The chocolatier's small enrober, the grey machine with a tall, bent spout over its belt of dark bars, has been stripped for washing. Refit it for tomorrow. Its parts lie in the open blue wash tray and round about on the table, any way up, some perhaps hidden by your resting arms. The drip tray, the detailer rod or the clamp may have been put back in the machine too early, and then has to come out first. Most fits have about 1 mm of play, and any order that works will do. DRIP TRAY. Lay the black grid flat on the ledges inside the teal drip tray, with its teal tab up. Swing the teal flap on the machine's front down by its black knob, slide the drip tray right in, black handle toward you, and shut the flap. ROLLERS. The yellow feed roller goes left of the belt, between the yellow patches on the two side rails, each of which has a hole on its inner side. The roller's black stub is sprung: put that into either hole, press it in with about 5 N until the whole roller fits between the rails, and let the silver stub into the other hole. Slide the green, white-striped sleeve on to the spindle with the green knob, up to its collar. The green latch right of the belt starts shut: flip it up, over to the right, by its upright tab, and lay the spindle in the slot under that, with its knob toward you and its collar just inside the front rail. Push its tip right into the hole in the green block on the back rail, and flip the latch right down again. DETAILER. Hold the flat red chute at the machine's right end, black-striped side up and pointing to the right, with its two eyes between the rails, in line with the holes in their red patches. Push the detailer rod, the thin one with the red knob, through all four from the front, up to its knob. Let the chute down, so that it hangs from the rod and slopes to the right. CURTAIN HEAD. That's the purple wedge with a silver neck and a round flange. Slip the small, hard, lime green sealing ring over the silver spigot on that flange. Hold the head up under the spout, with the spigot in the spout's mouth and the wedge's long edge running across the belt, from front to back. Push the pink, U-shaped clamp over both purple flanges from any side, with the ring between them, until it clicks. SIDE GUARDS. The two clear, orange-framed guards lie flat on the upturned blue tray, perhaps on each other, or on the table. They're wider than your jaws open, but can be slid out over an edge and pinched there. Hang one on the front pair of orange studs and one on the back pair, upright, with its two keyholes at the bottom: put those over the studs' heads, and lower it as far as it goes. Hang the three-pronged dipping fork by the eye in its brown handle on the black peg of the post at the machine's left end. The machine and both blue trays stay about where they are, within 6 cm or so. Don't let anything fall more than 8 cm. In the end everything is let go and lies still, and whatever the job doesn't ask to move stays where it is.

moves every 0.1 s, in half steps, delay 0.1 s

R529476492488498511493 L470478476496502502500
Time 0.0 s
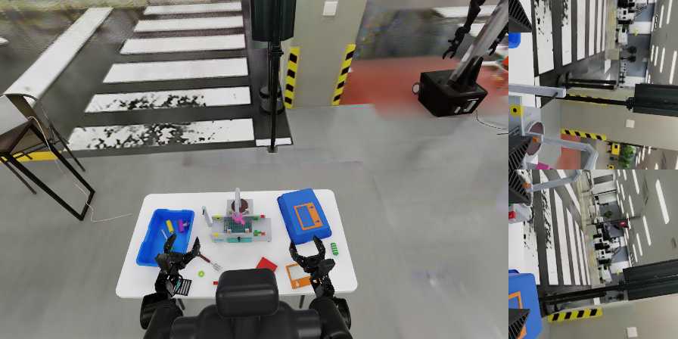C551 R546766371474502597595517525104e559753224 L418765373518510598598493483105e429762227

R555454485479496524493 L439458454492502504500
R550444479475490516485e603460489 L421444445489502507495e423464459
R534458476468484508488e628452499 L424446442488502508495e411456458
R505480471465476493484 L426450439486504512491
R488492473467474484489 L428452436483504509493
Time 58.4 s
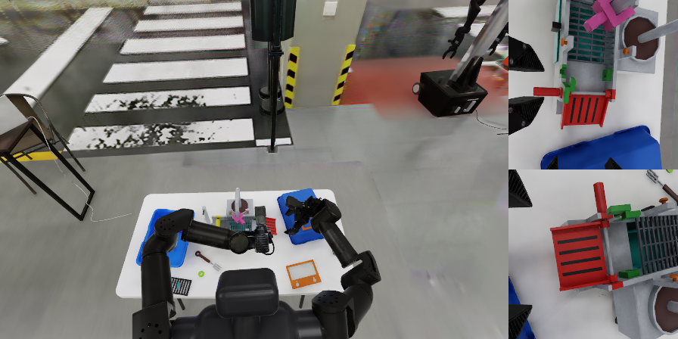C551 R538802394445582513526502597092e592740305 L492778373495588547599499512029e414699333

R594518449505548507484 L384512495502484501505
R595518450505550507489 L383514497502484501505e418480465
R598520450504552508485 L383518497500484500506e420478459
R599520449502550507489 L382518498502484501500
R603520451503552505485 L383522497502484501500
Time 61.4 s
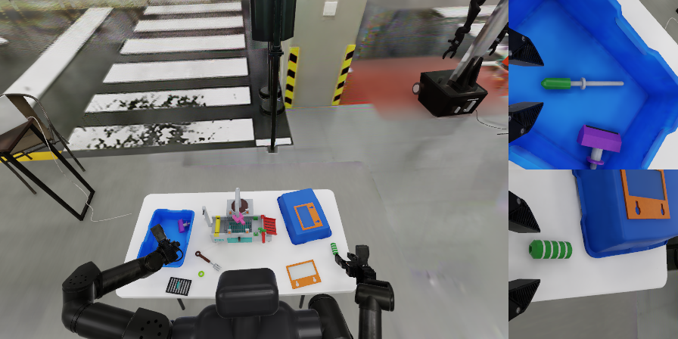C551 R603814364489570570599506509052e582755243 L384810370471587540580499560041e365706287

L485542519502500501500
L489536514
L493532509500498503500
L493528512
L495530509
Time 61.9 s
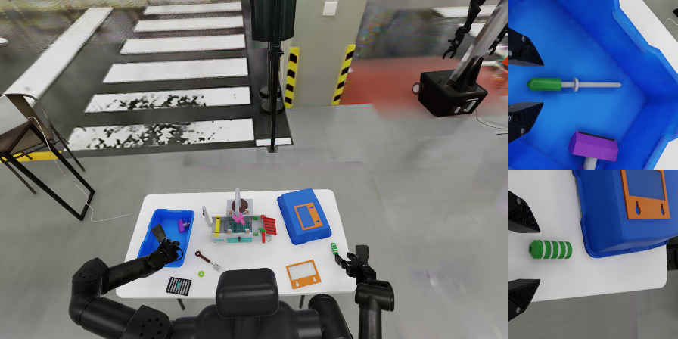C551 R603814364489570570599506509052e582755243 L381818374469586542580499560041e367708291

L494524508
L498512503
L499510502
L499512504
L498514506
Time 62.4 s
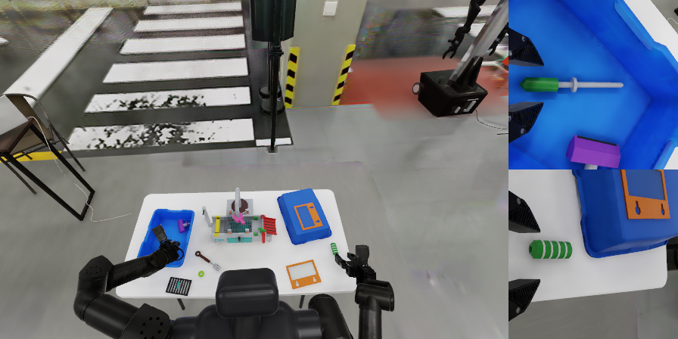C551 R603814364489570570599506509052e582755243 L380822376469586541580500561041e368710294

L498514506
L496514505
L499510502
L500506500
L503504500
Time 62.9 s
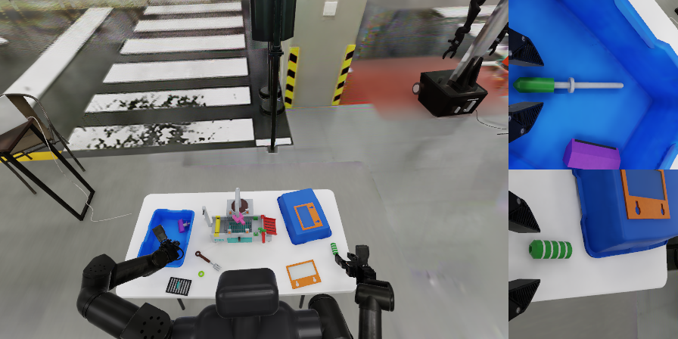C551 R603814364489570570599506509052e582755243 L379824377469586541580500561041e369711295

L503502500501500498460
L503502500501500498460
L501502498500500500468
L501500498500500500484
L501500498500500500484
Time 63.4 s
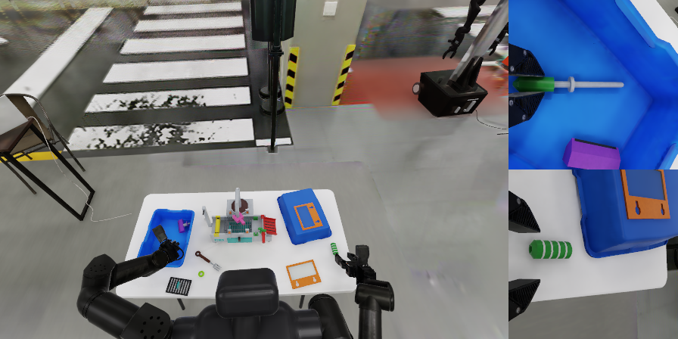C551 R603814364489570570599506509052e582756244 L379825377469586542579499561018e369711295

L503500500500500500484
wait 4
R488518518
R478532534
R475524531
R486520527
R493520525
R491520524
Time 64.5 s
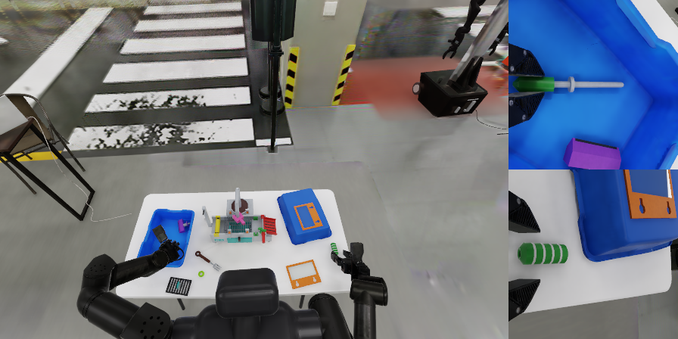C551 R600820370489571570599506509052e581758249 L379825377469586542579499561018e369711295

R494516521
R496508515
R498504512
R498506512e510498510
R497508513
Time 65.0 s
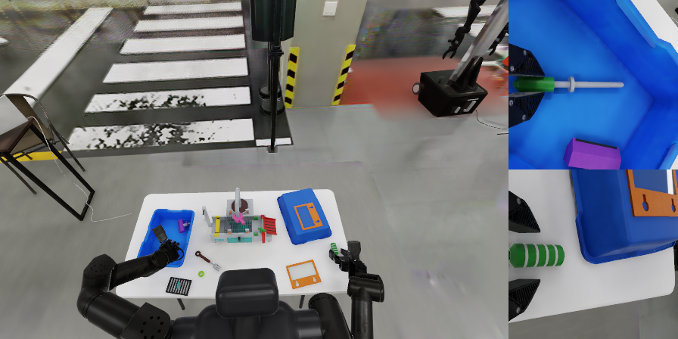C551 R599823373490570570599506509052e580759252 L379825377469586542579499561018e369711295

R497508513
R496508515
R497504513
R498502509
R499498504
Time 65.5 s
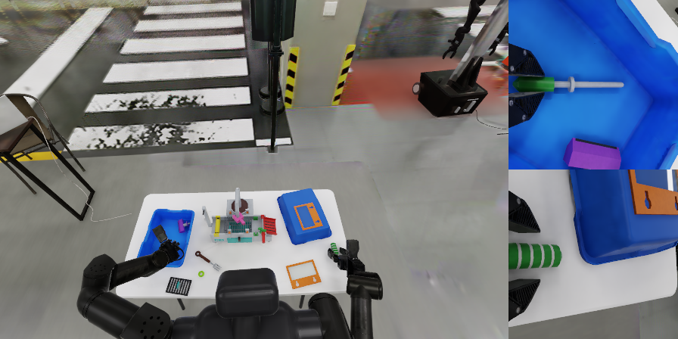C551 R599826375489571570599506509052e581759254 L379825377469586542579499561018e369711295

R500498503500500500460
R500498503500500500460
R499496504500500500460
R499498502500500500473
R499498502500500500473
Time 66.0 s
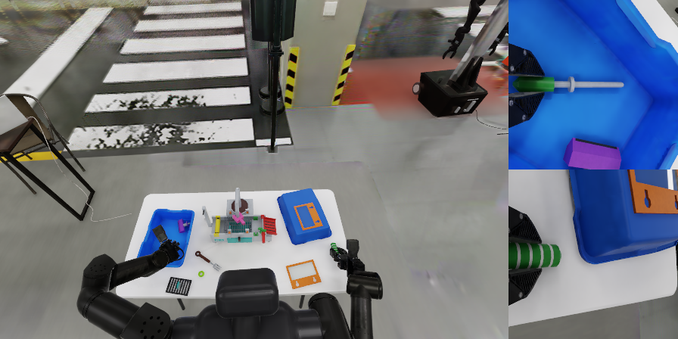C551 R599825376489571570599506509028e582759254 L379825377469586542579499561018e369710294

R499498502500500500473
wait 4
R497468500 L501468498
R494438501502498501490 L504436498
R481422505506496502490 L522418505508506496490
R463428504509496505490 L542416502515510494490
R435432508512492507490 L563424488517514491490
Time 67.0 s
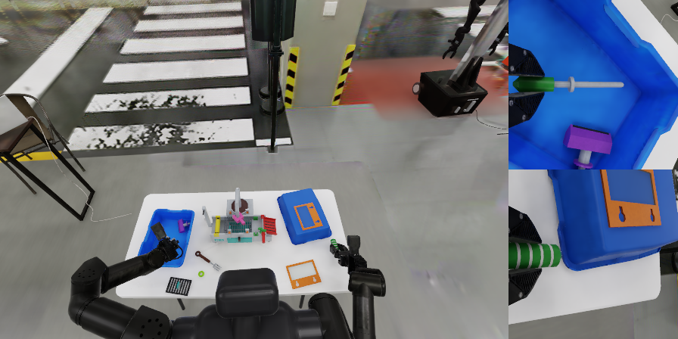C551 R594811377486568572599508511028e581759253 L384811375472585546582496557018e366707288

R421438506513490510490 L578428488521516489490
R411440509516490512490 L588434486526518487490
R409444509514490514490 L593438482526520487490
R420454508511492512490 L579454478519518489490
R434462506511494509490e493500489 L568464482517514491490
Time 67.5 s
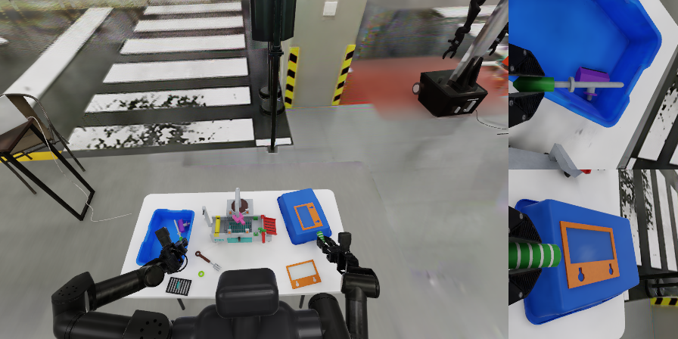C551 R573797379473557578596516521028e576761250 L406794372490575566589477540018e362705277

R438464507510494510490e497498490 L561466484516512492490
R464482500503496505490 L538484487507508495490
R462480503506496505490 L536482490509508495490
R447472506508496509490 L551474490516512492490e500512484
R434468506510494510490 L566474481516514492490
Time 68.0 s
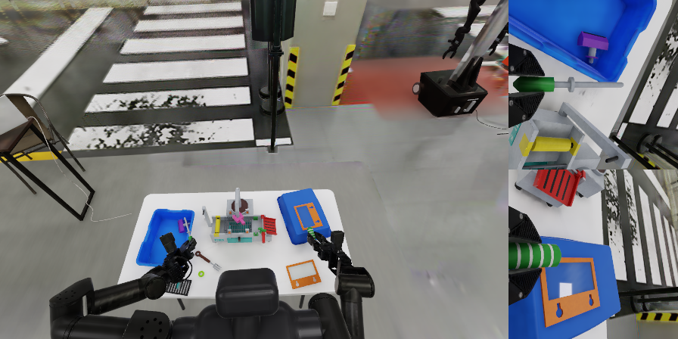C551 R560789381466549580594521526028e575761249 L420787369502565576590467527018e362706274

R461480505505496507490e509494495 L537486486509508495490
R461478505507496508490e514492496 L540486488509510495490
R451476504507496508490 L554478489515512494490
R433474503507494511490 L568478482515514491490
R459480503505496507490 L541490487508508493490
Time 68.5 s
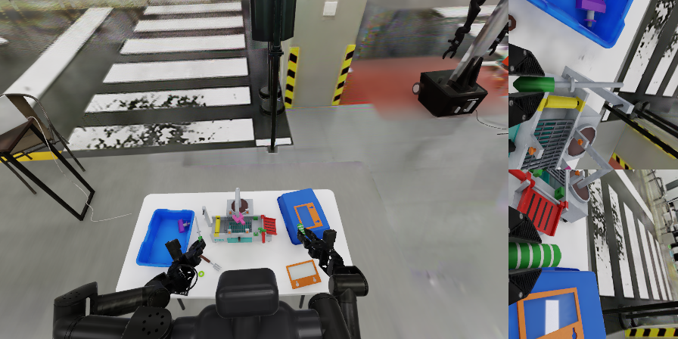C551 R546782383459541582591527532028e573762249 L433781366513555583590459513018e362709274

R461478505507498508490e510496500 L540492488509510495490
R445472508507496511490e509498502 L557484489516514492490
R433476503507494511490 L568484482516514492490
R433470508508494512490 L568488482516514492490
R431468509507494513490e497504513 L568492482516516492490
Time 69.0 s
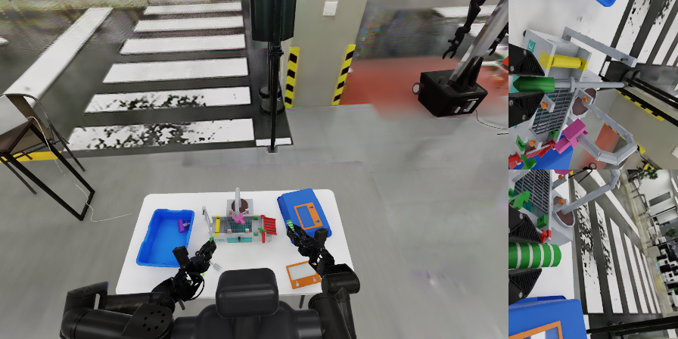C551 R531775385452531582587533538028e571763250 L450776363527540587588452495018e365716279

R434468509507496513490e504502514 L565496483516516492490e518542516
R434474506506494512490 L566496484517514491490e520548516
R429476505506494512490 L565498485517514491490
R431472509506496512490 L566500484516514492490
R431474509504494514490e501504524 L537502491508508496490
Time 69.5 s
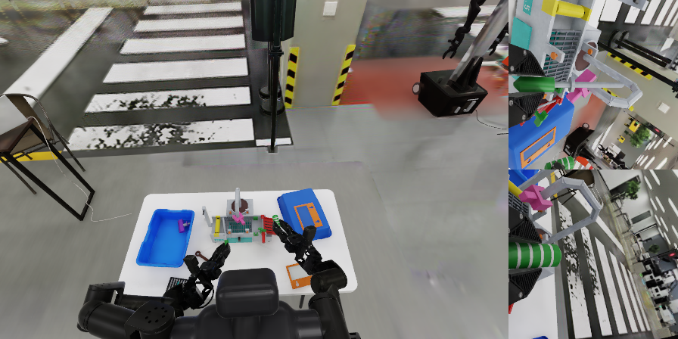C551 R515768386447522582581539543028e569764254 L465774359540525588582448477018e369724284

R431472509504494514490e509502527 L511504499
R433478508504494511490 L498500503
R428476507504494514490
R431476509503496515490
R431478509502496514490e500504533
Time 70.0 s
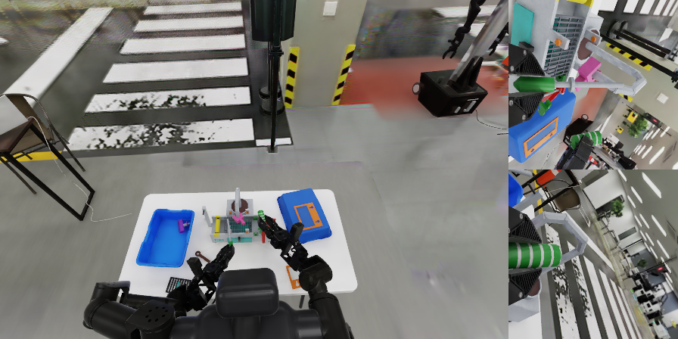C551 R496760389441511580573548548028e565767261 L467775359542525587582448476018e371726286

R430478508503496512490e509502537
R427482506501492511490
R427482506500492513490
R430480511502494514490
R429482510500496513490e491502541
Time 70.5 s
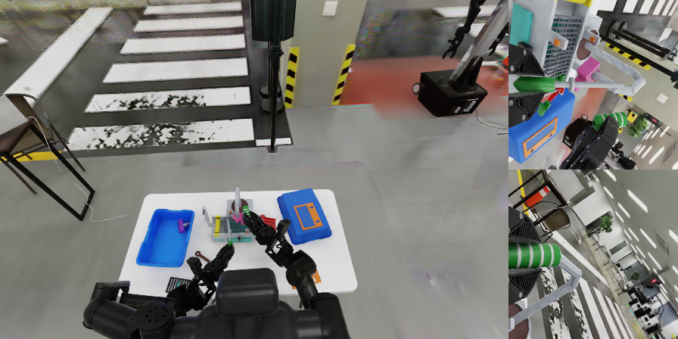C551 R480755391436503577566555552028e562768268 L467775359542525588582448476018e371726286

R433486508498496512490e502498545
R455494502501494506490
R465496503501496506490
R467492507499498507490
R465494503499496507490e510496533
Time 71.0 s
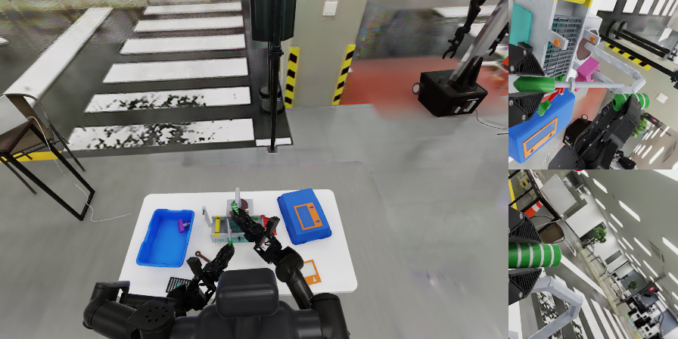C551 R467752392434498575559560554028e559768276 L467775359542525588582448476018e371726286

R473496505e523492536
R478500503500498500490
R480496499
R485498503499500504490
R485498503e513494523
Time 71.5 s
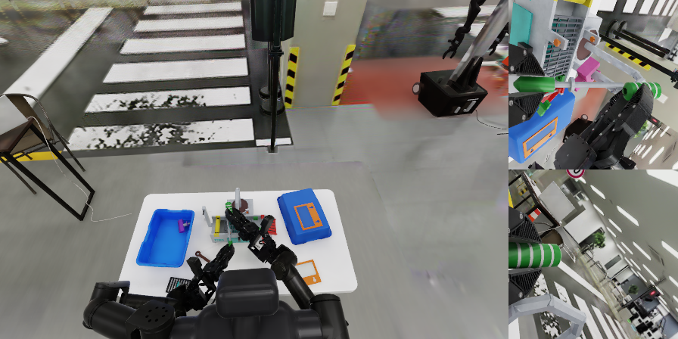C551 R462751393433497574557562554028e560767281 L467775359542525588582448476018e371726286

R483498502500498503490e520492529
R484498500
R490500500
hold
hold
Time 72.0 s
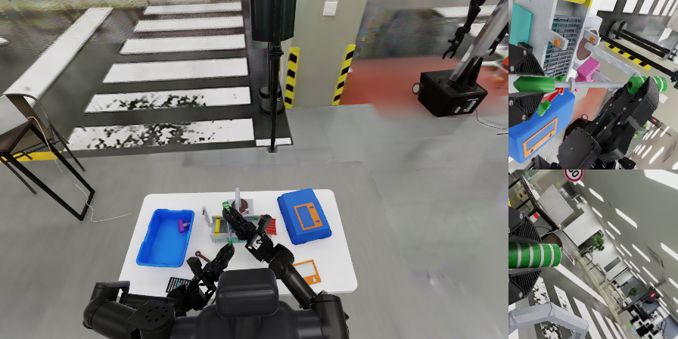C551 R460751393432496573556562555028e561767283 L467775359542525588582448476018e371726286

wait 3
R501504496499500502490
R502506491
R503510487499502502490
R503510487e521496499
R501512486e525494504
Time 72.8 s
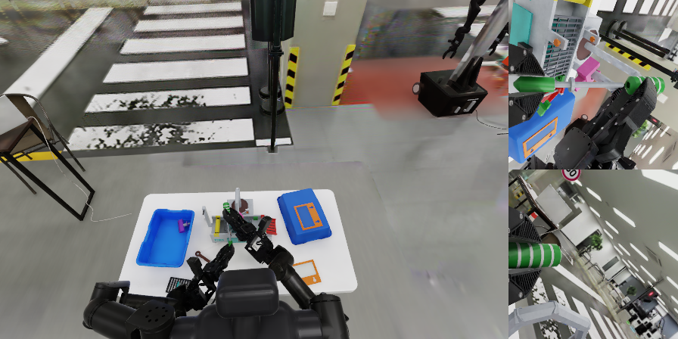C551 R460752391433495574555564554028e562767282 L467775359542525588582448476018e371726286

R500510487
R500508487
R503510487
R503510487
R503510487e516496500
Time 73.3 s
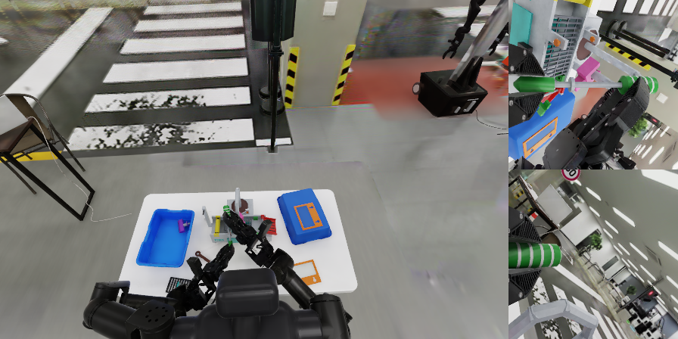C551 R460754389433496574556563554028e565766281 L467775359542525588582448476018e371726286

R503510487e517496501
R500510487
R502510488
R503512487
R503510487
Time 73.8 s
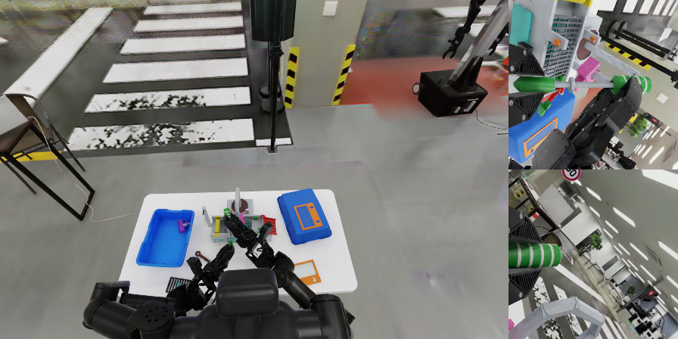C551 R461756386433495574556563554028e567766280 L467775359542525587582448476018e371726286

R501510486
R501510486
R501510486
R503510487
R503510487e512496497
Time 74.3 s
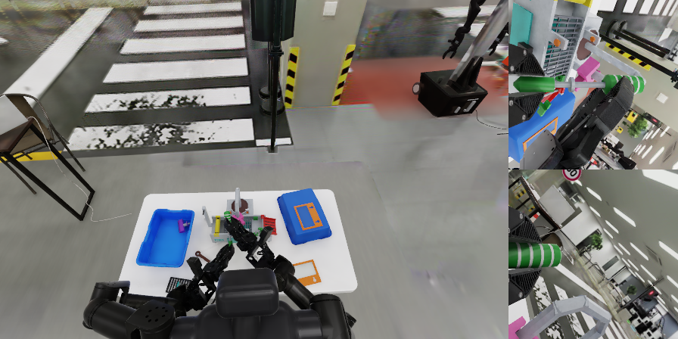C551 R461758384433495574556563554028e568766278 L467775359542525587582448476018e371726286

R503510487e512496497
R501510486
R503510487
R501510486
R503510487
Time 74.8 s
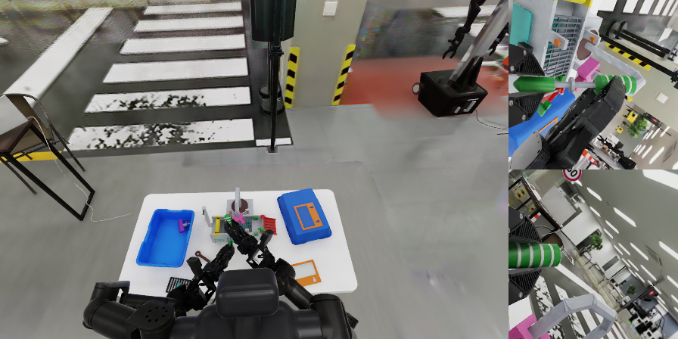C551 R462760381433495574556563554028e570766276 L467775359542525587582448476018e371726286

R503510487
R503510487
R501510486
R501510486
R503510487
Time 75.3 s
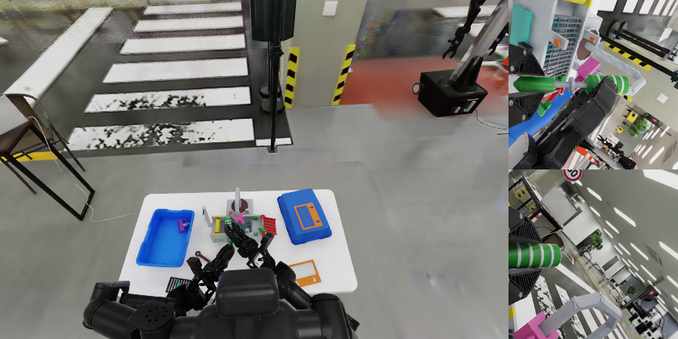C551 R462762378433495574556563554028e570766274 L467775359542525587582448476018e371726286

R503510487
R501510486
R501510486
R502506491
R501502496
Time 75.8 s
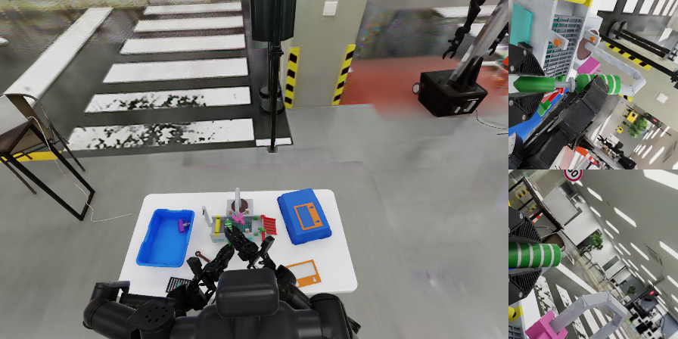C551 R463764376433496574556563554028e571765272 L467775359542525587582448476018e371726286

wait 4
R500502500500500500514
R500502500500500500514
R500500500500500500512
R500500500500500500505
hold
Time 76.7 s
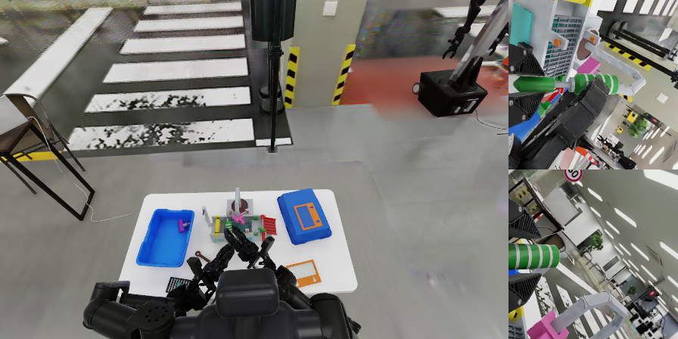C551 R463764375433495574556563554040e572765271 L467775359542525587582448476018e371726286

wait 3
R515502484
R528502471
R521502476
R516498482
R518498484
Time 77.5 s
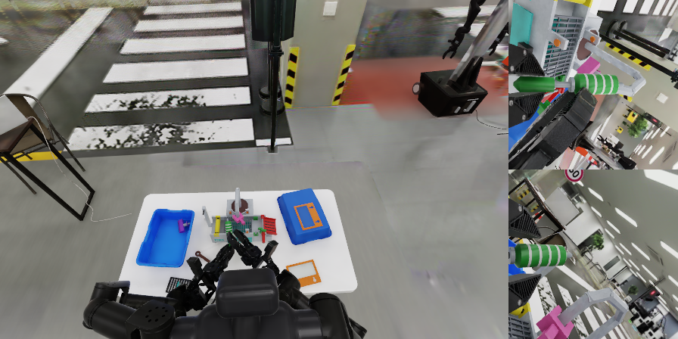C551 R467764370433496574556563554040e576764268 L467775359542525587582448476018e371726286

R518500484
R514500486
R513498487
R512498489
R510498490
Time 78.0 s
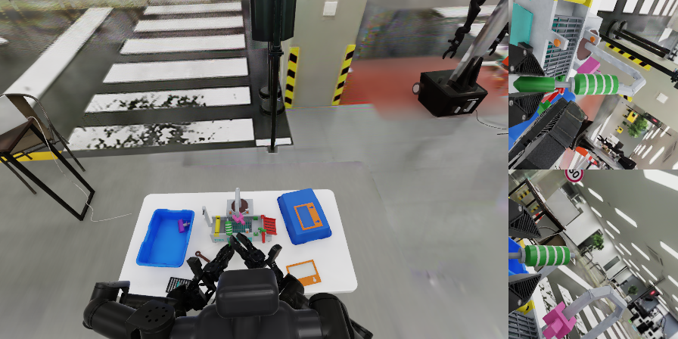C551 R470765367433496574556563554040e579762265 L467775359542525587582448476018e371726286

R510498490
R509498492
R505498497
hold
hold
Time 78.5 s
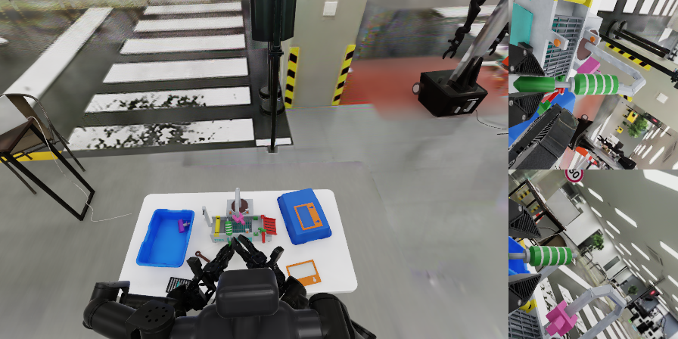C551 R473765365433497574557562554041e585758263 L467776358541527587583448477018e371727287

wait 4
R524494489500502487505 L519506476491500505490
R549488477499504476505 L537512453480500512490
R547482476500504477500 L547504450483502509490
R548486474501504476505 L549502467481502511490
R558496469500506472505 L553512478473500515490
R544496476499504479500 L544498489483502509490
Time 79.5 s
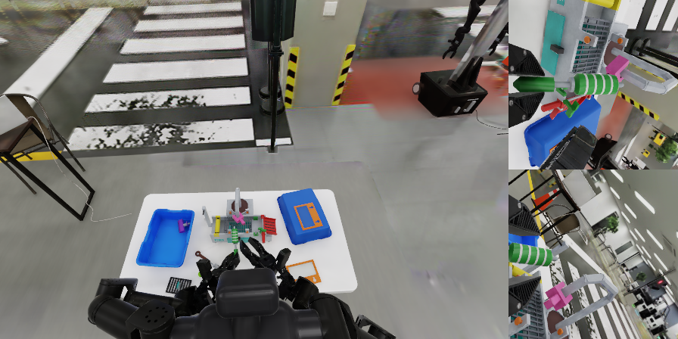C551 R487763359438512578572547550048e597748262 L477779350535548580589455488018e375728293

R543504475499504479506 L545496508483502509490
R557514473500506472505 L544510522476500514490
R544512476499504476500 L544494525485502509490e536506549
R541514477499502479505 L536496539487502510490e535498546
R550522473500504474500 L535508553480500512490
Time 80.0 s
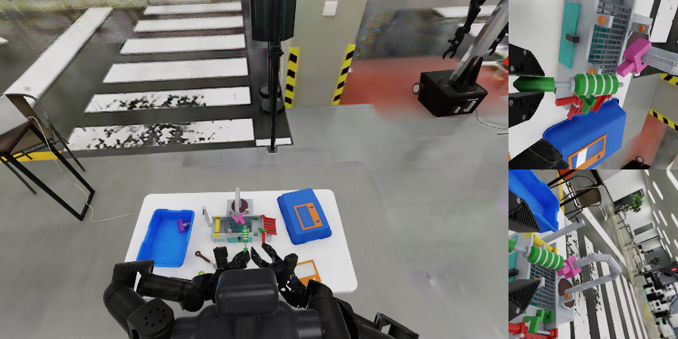C551 R498765353445524580582532547054e608736261 L485783353529565570593463495018e383728306

R547522476499506476500e528452494 L534496560484500510490
R545526475497504478500e524456496 L529498564487500510490
R551536474498504473500 L526506567487500510490
R548536474499504476500 L522504566489500507490
R544538476497504478500 L516510551493500505490
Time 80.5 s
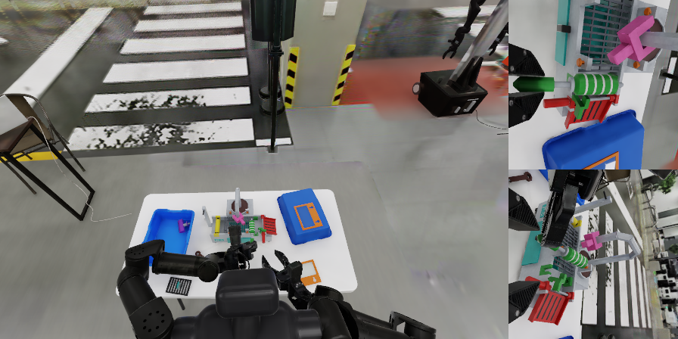C551 R511773347455536582589512543057e615724262 L492784369523577559596471500018e393724317

R542540479499506479500 L510516536
R535538482499504482500 L507520523498500503490
R529536482497502485500 L505518517
R521524489497502490500 L506510512
R511512493 L505514507
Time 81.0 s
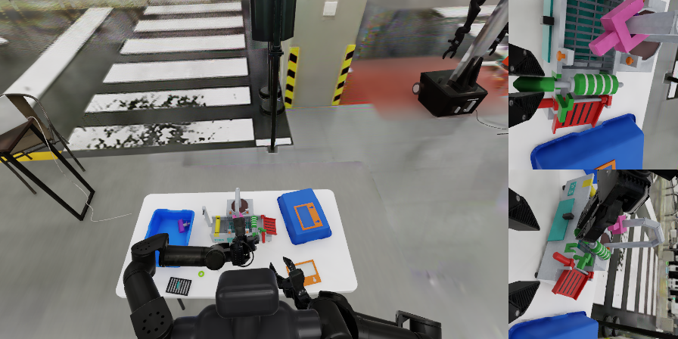C551 R519780343464542583592500540057e617719263 L493788376521579558596473501018e397724321

R504506498 L505520504
R503504500 L504522501
R503504500 L503520500
R503504500 L503518500
R501504498 L502518501
